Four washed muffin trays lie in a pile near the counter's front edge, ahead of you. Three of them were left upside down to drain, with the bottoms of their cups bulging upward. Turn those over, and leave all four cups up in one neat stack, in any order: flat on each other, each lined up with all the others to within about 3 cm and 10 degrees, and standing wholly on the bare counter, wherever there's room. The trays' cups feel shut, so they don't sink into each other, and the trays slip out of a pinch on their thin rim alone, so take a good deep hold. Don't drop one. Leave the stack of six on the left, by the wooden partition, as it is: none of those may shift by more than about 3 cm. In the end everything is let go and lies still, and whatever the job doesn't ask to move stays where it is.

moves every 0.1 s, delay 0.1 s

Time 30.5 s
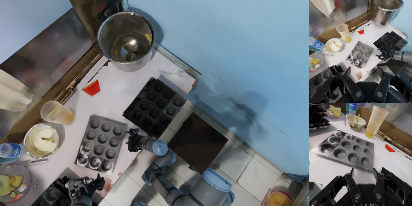C577 R458845276431569524513478597066 L424767222488588546597500524088

R571488544469540525500
R574487542469539526500
R576486539469539527500
R578486535469538527500
R579485531470537528500
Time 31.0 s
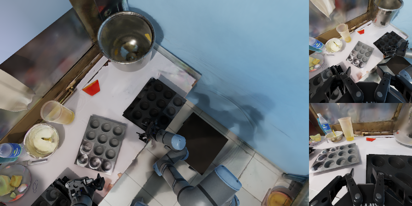C577 R479841289426559533552517584066 L424767222488588546597500524088

R579485527470535528500
R578485523472533528500
R576486519473531528500
R573486515474529527500
R570487512476526526500
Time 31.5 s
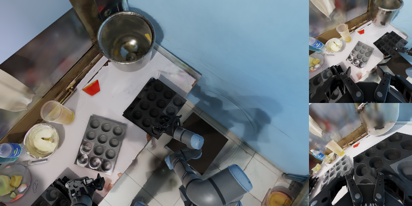C577 R502837297425549544566555551066 L424767222488588546597500524088

R565488508478524525500
R560489505480521523500
R554490503482519521500
R547492501484516518500
R540493500487513516500
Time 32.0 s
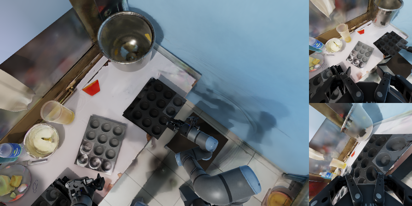C577 R521833300425541552558578522066 L424767222488588546597500524088

R531495499490510512500
R522497499493507509500
R514498499495505506500
R508499499497503503500
R504500499498502502500
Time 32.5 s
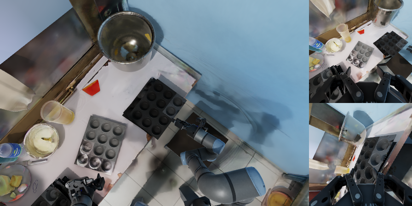C577 R528831300426538555551585510066 L424767222488588546597500524088

R502501499
hold
hold
hold
hold
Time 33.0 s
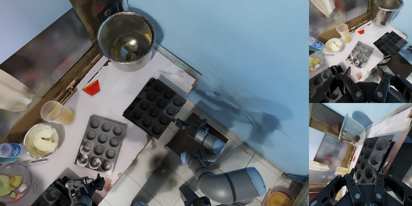C577 R529831300426538555550586509066 L424767222488588546597500524088

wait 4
R500505500499500504500
R500511500499501509500
R500516501498502513500
R500517501498502514500
R501519501498502515500
R501520501497502516500
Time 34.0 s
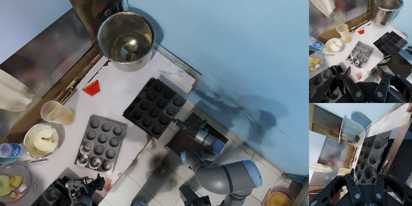C577 R529836300423531556541591506066 L424767222488588546597500524088

R501521500497503516500
R501520500497503515500
R501520500497503516500
R501521500497503516500
R501522501497503517500
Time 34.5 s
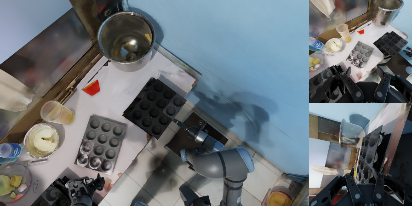C577 R529842300421520558526597502066 L424767222488588546597500524088

R501520501498502515500
R498520503498502515495
R496519504499502514495
R493520506499502515495
R492518506499502513490
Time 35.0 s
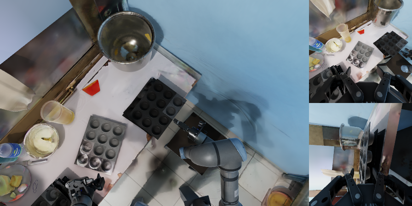C577 R529848301420509560510599500063 L424767222488588546597500524088

R489514509499501510488
R486510511500501507489
R483506513500500504489
R481504514501500503493
R480503514
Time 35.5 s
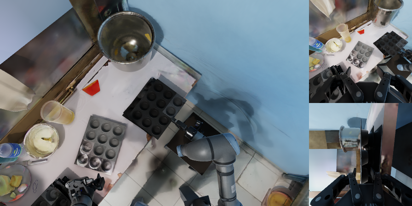C577 R525851304420502560502600499050 L424767222488588546597500524088

R480503515
R480503515
R482502514
R484502512500500501495
R487501509500500501495
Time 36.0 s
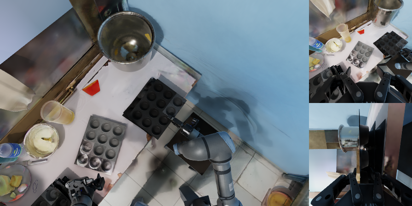C577 R520852308420501560501600500050 L424767222488588546597500524088

R491500506500500501460
R494500504500500500460
R496500502500500500460
R498500502500500500460
R498500501500500500468
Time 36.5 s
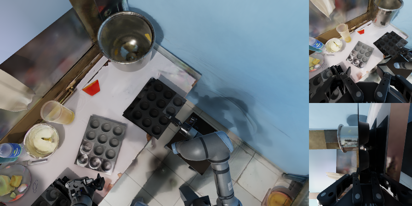C577 R518853309420501561500600499028 L424767222488588546597500524088

R499499501501500500472
R499499500501500500472
R499499500500500500472
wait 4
R498482498
R495464497
R489448493
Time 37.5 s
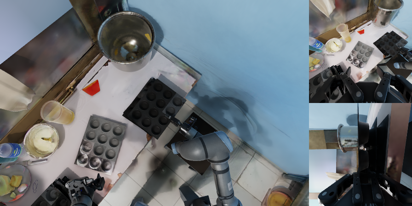C577 R517851309420501561500600499028 L424767222488588546597500524088

R484438490
R486450491
R489465493
R494480496
R497490498
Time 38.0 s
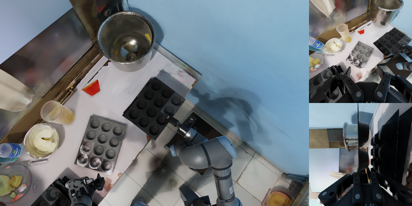C577 R513836307420501561500600499028 L424767222488588546597500524088

R499495499
R499498500
hold
hold
hold
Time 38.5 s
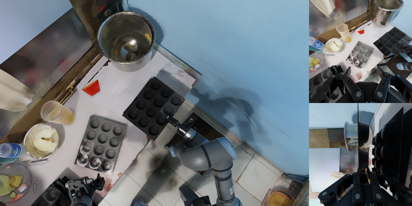C577 R513835307420500561500600499028 L424767222488588546597500524088

hold
R493501498500499500490
R473502494499497499490
R443503485497493498490
R409505472495489495490
R378507455493485493490
R397506460494488494490
R383509445494486492490
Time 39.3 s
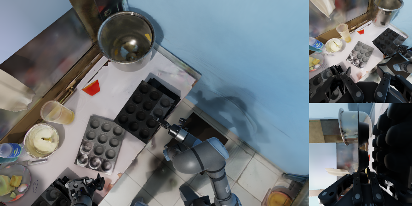C577 R489836300415506552504600495028 L424767222488588546597500524088

R374511429494484490490
R399509439496487492490
R392511424496485490490
R394512414497484490490
R417509429498488492490
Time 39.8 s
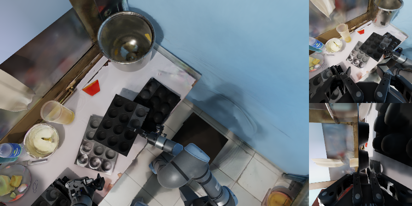C577 R457839281409517539514599491028 L424767222488588546597500524088

R420510424499487491490
R432509428499489492490
R446508439500491493490
R463506456500493495490
R478503473500496497490
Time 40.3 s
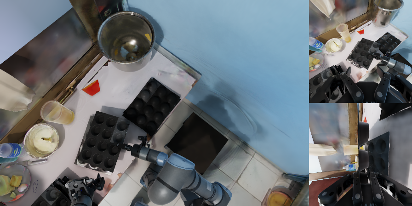C577 R435842259407525528523597493028 L424767222488588546597500524088

R489502485
R495501493
R498500497
hold
hold
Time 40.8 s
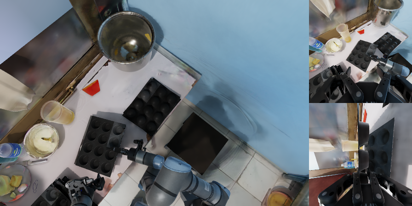C577 R432842256407526526525597493028 L424767222488588546597500524088

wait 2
R500506500
R500512500
R500518500
R500522500
R498524501498500492514
R496525501496500484512
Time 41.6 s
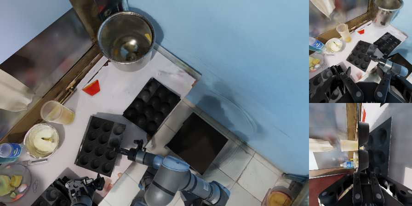C577 R432846256407526526525597493028 L424767222488588546597500524088

R495521502493500477525
R495515502492500473525
R496513501491500470537
R497509501491500469527
R495509501491500468532
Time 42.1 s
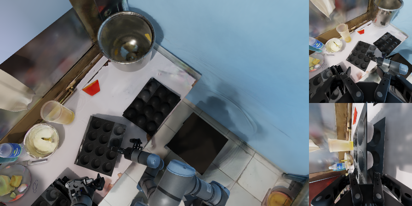C577 R430852256417551523549586486053 L424767222488588546597500524088

R492509502491500468529
R495510501491500468523
R498511500491500468519
R507510498492500471508
R513510496492500474505
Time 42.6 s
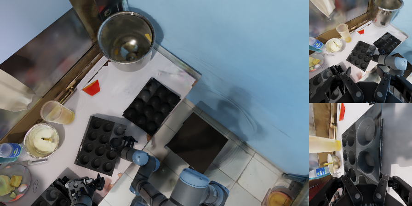C577 R429855257439577517574564479085 L424767222488588546597500524088

R515508495494500479500
R506505498496500486500
R496503501498500492500
R488502504499500496500
R482501505
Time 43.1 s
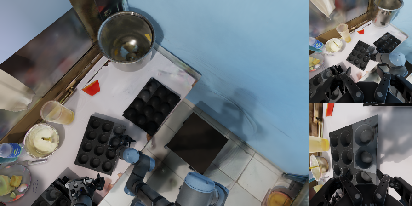C577 R431856256452587513584549477087 L424767222488588546597500524088

R485502504
R489502503
R505492499500500501500
R520483494501500503500
R524474493505493502500
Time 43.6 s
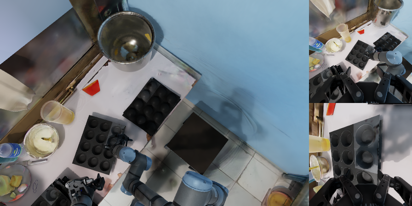C577 R428855257453587513584549477087 L424767222488588546597500524088

R524468494509486501500
R520465495512480500500
R516465496515475499500
R512473497512480499500
R508482498508486499500
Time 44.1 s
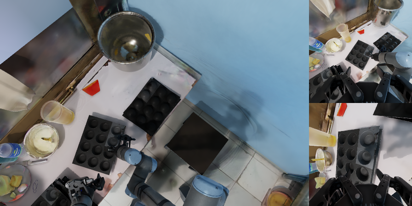C577 R434845255449585514586551497087 L424767222488588546597500524088

R506490498505492499500
R504496499502496499500
R503498499
R503500500
R502500500
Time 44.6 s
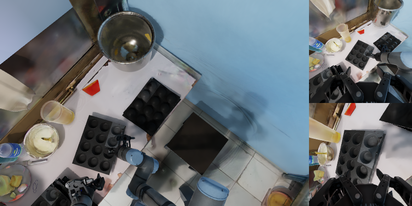C577 R435843255449585514586551505087 L424767222488588546597500524088

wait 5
R499500502
R498500510502498500500
R497501522504496499500
R495501537507493497500
R495502552509491496500
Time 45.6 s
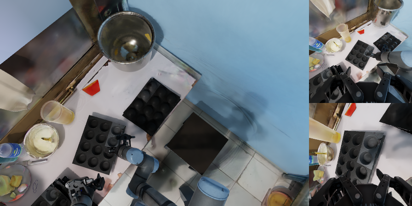C577 R435843258449585515586550508087 L424767222488588546597500524088

R496503567512488494500
R498504581514486493500
R502506594516483492500
R507507604517481491500
R514509612518480489500
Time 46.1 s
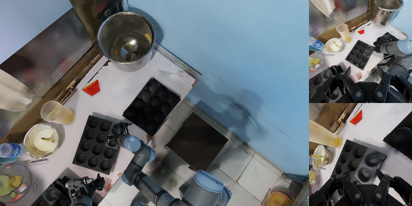C577 R434844280452586519587542526087 L424767222488588546597500524088

R521511618518479488500
R528512620518478488500
R535514621517478487500
R542515618516478487500
R547516613515479487500
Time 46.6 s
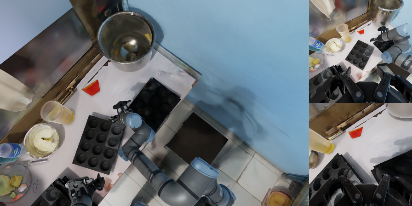C577 R441847316458587526582525551087 L424767222488588546597500524088

R550516605514480487500
R552516596513481488500
R550515584511483489500
R546514571509486490500
R539512557507488492500
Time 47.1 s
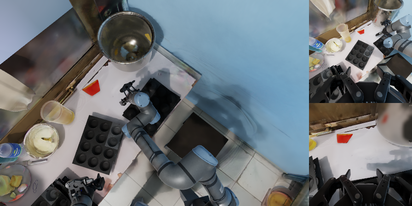C577 R455851345463588530572507569087 L424767222488588546597500524088

R529509541505492494500
R519506526504494496500
R511504515502497498500
R506503508
R503502504
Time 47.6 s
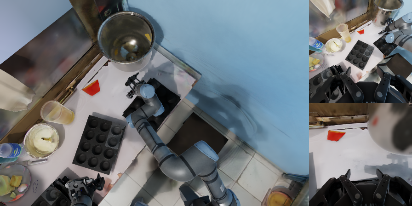C577 R462853355465588531567501574087 L424767222488588546597500524088

R502502502
hold
hold
hold
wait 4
R499505500500500500491
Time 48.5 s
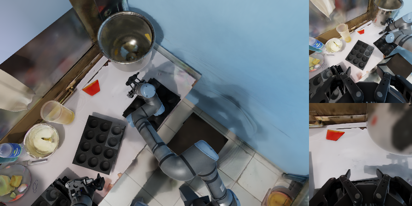C577 R463854356465588531567500574087 L424767222488588546597500524088

R499511500500500500491
R499517500500500500491
R499519500
R500522500500500500490
R500523499500500500492
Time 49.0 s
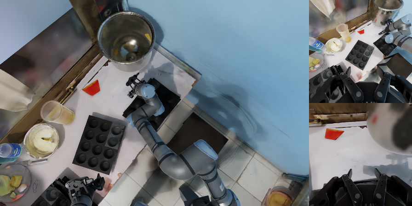C577 R463857356465588531567500574078 L424767222488588546597500524088

R500524499500500500492
R500523499500500500492
R503520496500500500494
R507518493
R509515491
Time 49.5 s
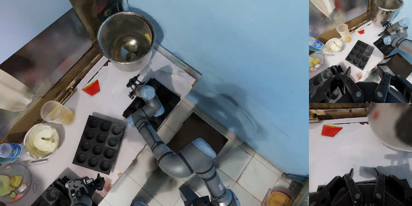C577 R463864356465588531567500574070 L424767222488588546597500524088

R512511488
R515506487
R516501485
R516499486
R517498485
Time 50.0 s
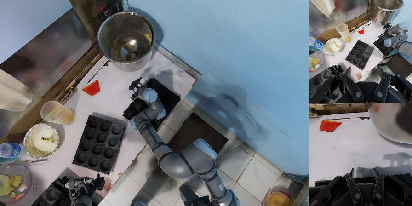C577 R467867352465588531567500574066 L424767222488588546597500524088

R517498485
R518498484
R516498485
R517498485
R517498485
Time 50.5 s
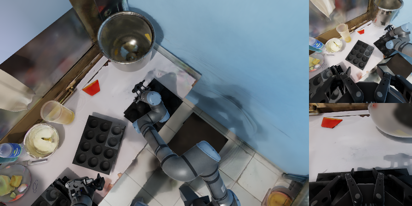C577 R472867347465588531567500574066 L424767222488588546597500524088

R518498484
R516498485
R517498485
R517498485
R518498484
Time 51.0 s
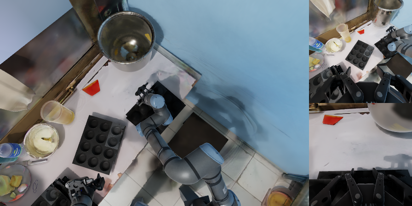C577 R477867343465588531567500574066 L424767222488588546597500524088

R517498485
R517498485
R517498484
R518498484
R516498485
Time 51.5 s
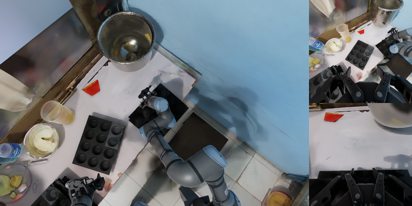C577 R482867338465588531567500574066 L424767222488588546597500524088

R517492485
R518486484
R518480484
R518474484
R518479483
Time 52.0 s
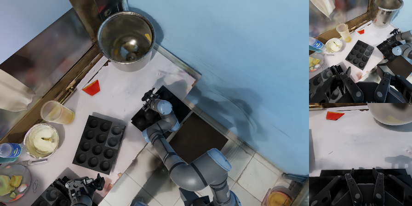C577 R487863334465588531567500574066 L424767222488588546597500524088

R518484483
R519490483
R517494484
R517496485
R517497484
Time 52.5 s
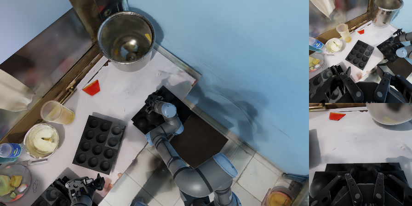C577 R492860329465588531567500574066 L424767222488588546597500524088

R518498484
R517498485
R515484487501501501500
R513470488501502503500
R510465490502506509500
